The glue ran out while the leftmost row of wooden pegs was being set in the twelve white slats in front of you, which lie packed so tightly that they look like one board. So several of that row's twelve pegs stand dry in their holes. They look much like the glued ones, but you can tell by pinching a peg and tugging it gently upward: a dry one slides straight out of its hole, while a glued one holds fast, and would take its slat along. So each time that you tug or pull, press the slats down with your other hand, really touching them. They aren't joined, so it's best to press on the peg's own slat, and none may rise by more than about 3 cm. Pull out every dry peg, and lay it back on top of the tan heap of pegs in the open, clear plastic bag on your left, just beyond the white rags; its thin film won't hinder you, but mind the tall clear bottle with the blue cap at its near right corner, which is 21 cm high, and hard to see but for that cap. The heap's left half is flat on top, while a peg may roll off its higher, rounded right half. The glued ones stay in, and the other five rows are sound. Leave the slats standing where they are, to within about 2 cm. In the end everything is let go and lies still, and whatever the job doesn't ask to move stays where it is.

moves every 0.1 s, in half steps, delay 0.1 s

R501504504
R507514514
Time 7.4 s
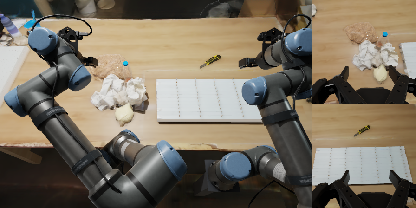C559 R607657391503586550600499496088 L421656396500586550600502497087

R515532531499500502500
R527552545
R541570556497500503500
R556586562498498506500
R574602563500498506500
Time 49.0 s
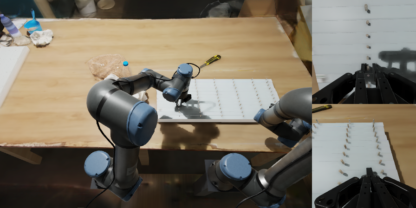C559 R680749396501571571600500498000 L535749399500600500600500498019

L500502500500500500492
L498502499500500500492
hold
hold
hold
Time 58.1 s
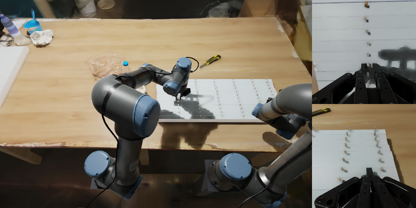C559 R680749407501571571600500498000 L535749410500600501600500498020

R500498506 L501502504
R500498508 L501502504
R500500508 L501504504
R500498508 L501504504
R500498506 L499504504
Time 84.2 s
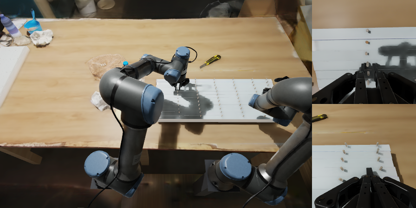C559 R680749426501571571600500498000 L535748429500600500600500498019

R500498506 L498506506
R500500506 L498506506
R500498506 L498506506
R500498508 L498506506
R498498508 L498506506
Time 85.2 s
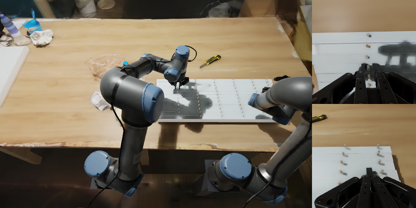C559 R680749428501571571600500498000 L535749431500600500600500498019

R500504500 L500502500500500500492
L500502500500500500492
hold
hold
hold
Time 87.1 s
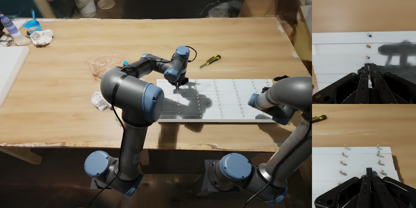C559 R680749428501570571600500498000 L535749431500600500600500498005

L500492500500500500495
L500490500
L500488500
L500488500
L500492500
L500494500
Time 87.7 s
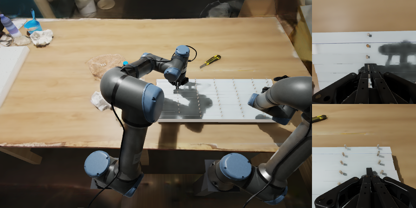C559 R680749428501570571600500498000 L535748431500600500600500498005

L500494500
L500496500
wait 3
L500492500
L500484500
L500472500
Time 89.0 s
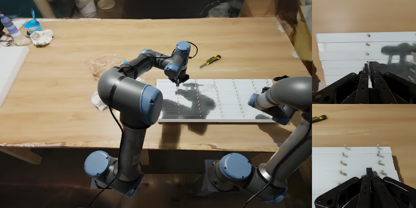C559 R680749428501570571600500498000 L535740431500600500600500498005

L500472500
L502484501
L501494502
L501498502
L500500500
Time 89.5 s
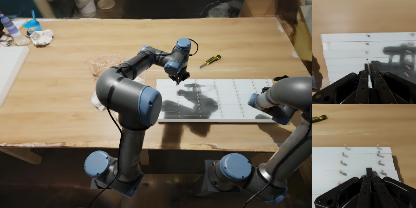C559 R680749428501570571600500498000 L535736431500600500600500498005

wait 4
L473484530504496499495
L397442601518486496495
L286382681536474495495
L327404638530478496495
L278386635533474500495
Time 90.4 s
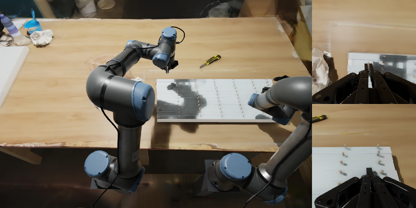C559 R680749428501570571600500498000 L507721455501599517599497510005

L232366628536470503495
L260380608532474504495
L303400564527478507495
L360432535519484507495
L383444527515486506495
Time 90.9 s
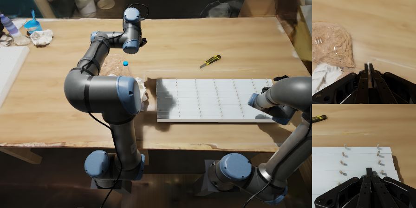C559 R680749428501570571600500498000 L459697474492592538596496528005

L472486505
L500500500
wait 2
L493508504
L473526518502498501495
L441554536508494502495
L409584548509490505495
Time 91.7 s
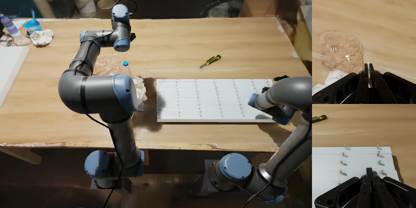C559 R680749428501570571600500498000 L453698477490591540595497530005

L383602550513488506495
L366614545513486507495
L356620536514484508495
L353620523514484510495
L357614508514486510495
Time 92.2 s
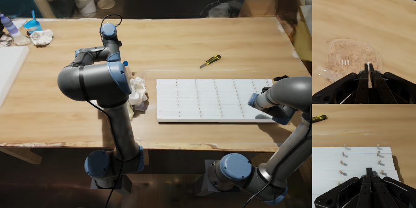C559 R680749428501570571600500498000 L425721487481585549592498540005

L371604495512486509495
L390588487510488509495
L417568486507490506495
L447542488503494503495
L477522494
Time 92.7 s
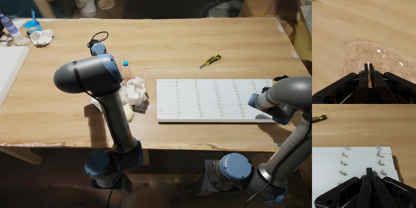C559 R680749428501570571600500498000 L399740486470579554587500549005

L495510497
L501506498
L501504498
L501504498
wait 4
L500502500500500500515
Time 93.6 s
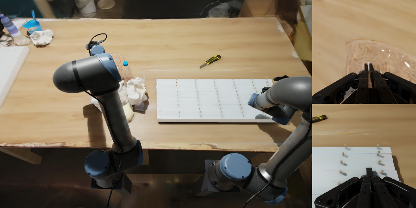C559 R680749428501570571600500498000 L397742485470579553587500549005

L500502500500500500515
L500500500500500500515
L500500500500500500505
hold
hold
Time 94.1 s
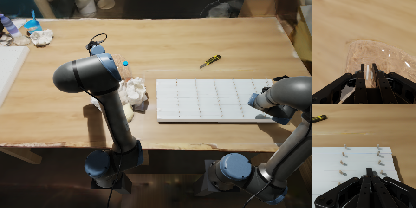C559 R680749428501570571600500498000 L397742485470579553587500549020

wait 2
L508494502
L527478507498504499500
L559456513495508497500
L588426519491510494500
L614408516490512491500
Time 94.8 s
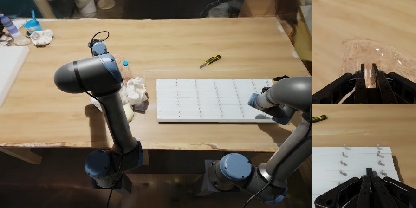C559 R680749428501570571600500498000 L406737487474582552589500546020

L631392506488514491500
L641382492486516490500
L644376478486516490500
L639378467486516492500
L627386457487514493500
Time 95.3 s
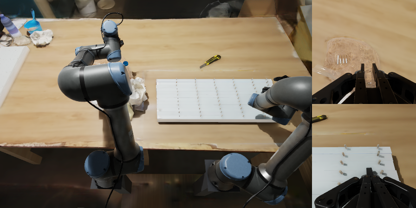C559 R680749428501570571600500498000 L437712484486589544594497535020

L609400455489512495500
L584420458491508495500
L553448471495506497500
L522474487
L507490496
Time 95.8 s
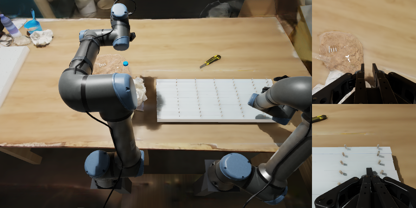C559 R680749428501570571600500498000 L454697477492592539596496529020

L502496499
L502496499
L502496501
L502496501
L500496500
hold
L539520494496504499500
L642578473483514495500
L767652430465528493500
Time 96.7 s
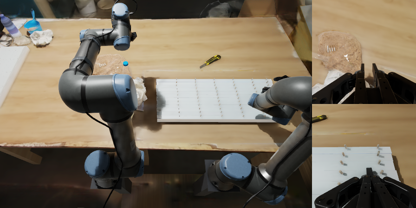C559 R680749428501570571600500498000 L459698476493592537596496527020

L710624440470524494500
L736640399466528497500
L753656356461530500500
L721636368467526501500
L659606377474520504500
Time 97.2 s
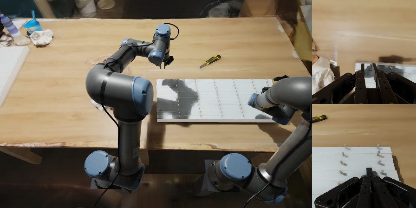C559 R680749428501570571600500498000 L522734449501600508600498504020

L603572407482512504500
L587562422485510502500
L518520480
L500506500
L498506499
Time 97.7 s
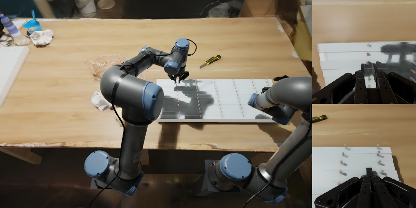C559 R680749428501570571600500498000 L535743437500600500600500498020

L499504502
L499504502
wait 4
R500498500 L500506500
R500494500 L500512500
R499496504 L500514500
R499496510 L498514499
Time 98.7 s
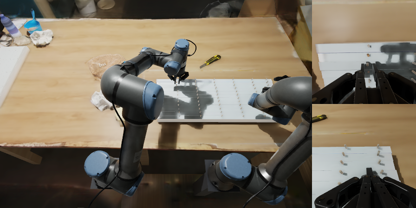C559 R680749428501571571600500498000 L535744438500600500600500498020

R500496516 L500510500
R500498515 L500510500
R500500515 L500508500
R501500513 L501506498
R501498511 L501506498
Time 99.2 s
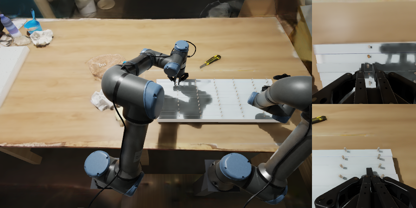C559 R680748431501571571600500498000 L534746438500600500600500498020

R500498508 L501506498
R500500508 L500506500
R499500510 L500506500
R500500508 L500506500
R500498508 L501504498
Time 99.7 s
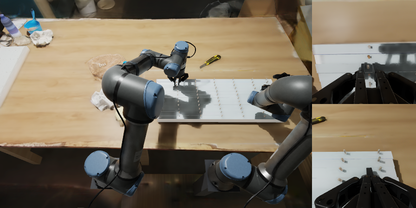C559 R680748433501571571600500498000 L534747438500600500600500498020

R500500506 L501504498
R500498506 L501504498
R500500506 L500504500
R500498508 L500504500
R500500506 L500504500
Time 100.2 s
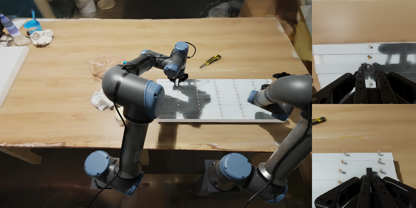C559 R680748434501571571600500498000 L534748438500600500600500498020

L500504500
R499504502 L501506498
L501506498
L501504498500500500492
R500504500 L500500500500500500492
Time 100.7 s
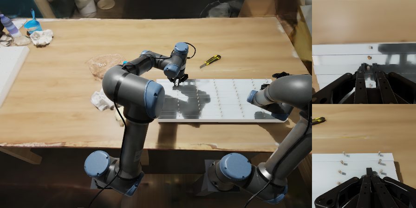C559 R680749434501571571600500498000 L534749438500600500600500498020

L500500500500500500492
hold
hold
hold
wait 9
L500500500500500500488
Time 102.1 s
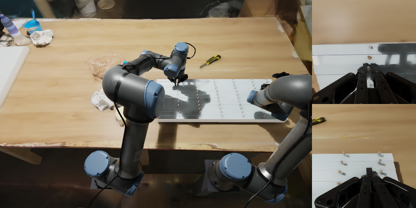C559 R680749435501570571600500498000 L534749438500600500600500498012

L500500500500500500488
L500496500500500500488
L500494500500500500493
L500490500500500500493
L500488500500500500493
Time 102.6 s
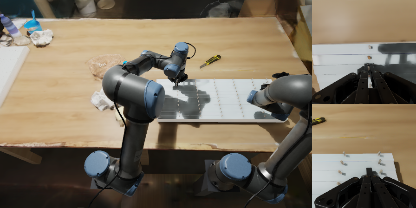C559 R680749435501570571600500498000 L534749437500600500600500498006

L500488500
L500490500
L499494502
L499494502
R500504500 L499496502
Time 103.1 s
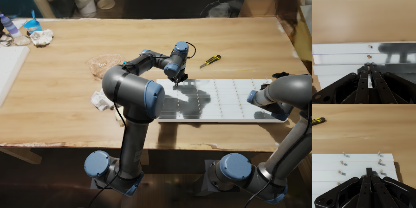C559 R680749435501570571600500498000 L534748437500600499600500498006

R500504500
R498504499
R499504498
R499504498
R499504498
R499504498
R499504498
R499504498
R499504498 L500506500500500500514
R499504498 L500510500500500500513
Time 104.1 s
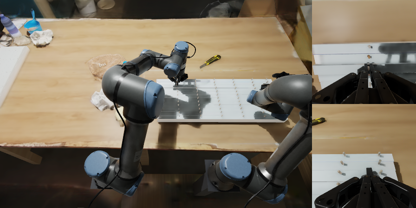C559 R680749435501570571600500498000 L534748438500600500600500498006

R499500498 L500510500500500500513
R500494500 L501510496499500502505
R499494504 L501510502
R499496510 L502510507
R500496515 L504510509
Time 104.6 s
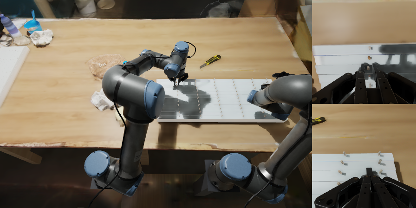C559 R680748435501571571600500498000 L535748439500600501600500499019

R500498515 L502510509
R501498513 L500510508
R501500513 L500508508
R501500511 L500508506
R499500510 L501508504
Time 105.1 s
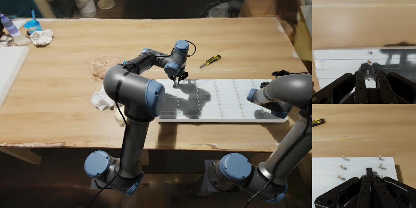C559 R680749438501571571600500498000 L535748442500600501600500499019

R500498508 L501510504
R500498508 L501508504
R500498506 L501508504
R500500506 L501508502
R500500506 L501510502
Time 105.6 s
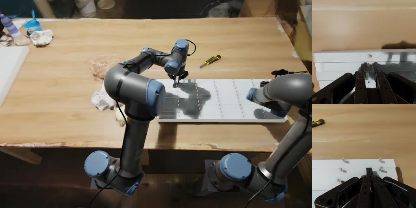C559 R680748439501571571600500498000 L535748443500600501600500499019

R500500506 L501510502
R500498506 L499508502
R500498506 L499508502
R500498506 L502508501
R499502504 L502510501
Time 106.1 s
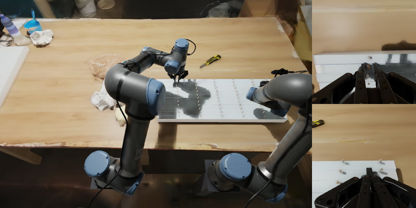C559 R680748441501571571600500498000 L535748444500600501600500499019

R499504502 L501508498
L501508496
L501508496498500499492
R500504500 L501508496498500499492
L501506496498500499492
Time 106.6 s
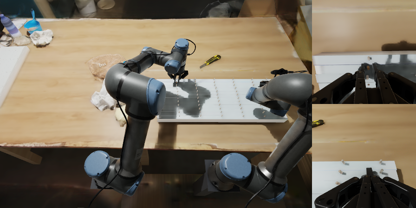C559 R680749441501571571600500498000 L535749444500600500600500499012

L499504498
hold
hold
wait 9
L500500500500500500488
L500500500500500500488
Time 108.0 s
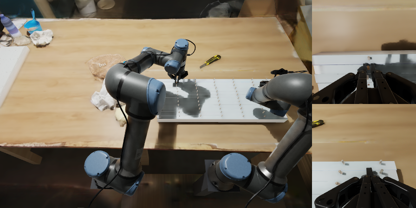C559 R680749441501570571600500498000 L535749444500600500600500499011

L500498500500500500488
L500496500500500500495
L500492500500500500495
L500488500500500500495
L499488502
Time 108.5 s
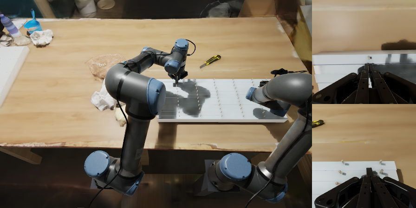C559 R680749441501570571600500498000 L535749444500600499600500499004

L501490502
L501492502
L501492502
L501492502
L501492502
L501494502
L499496502
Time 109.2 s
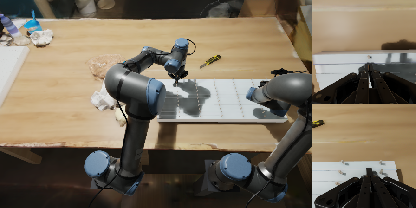C559 R680749441501570571600500498000 L535748444500600499600500499004

hold
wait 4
L500492500
L500484500
L500474500
L500470500
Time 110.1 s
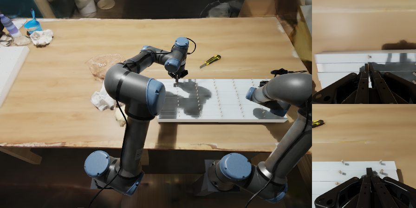C559 R680749441501570571600500498000 L535746444500600500600500499004

L500474500
L500474500
L500472500
L500466500
L501472498
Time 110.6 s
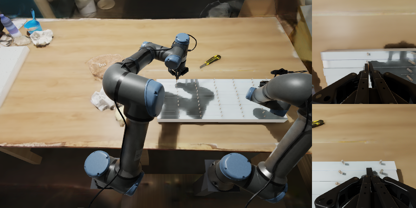C559 R680749441501570571600500498000 L535739444500600500600500499004

L501484498
L500496500
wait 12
R500502500
hold
hold
hold
hold
hold
L468484527506496500495
L384440593521486497495
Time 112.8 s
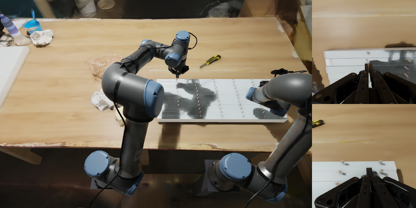C559 R680749441501570571600500498000 L534736445500600500600500499004

L263380667542470499495
L309402627533476499495
L259382620538470504495
L213360606544466507495
L247376588537470508495
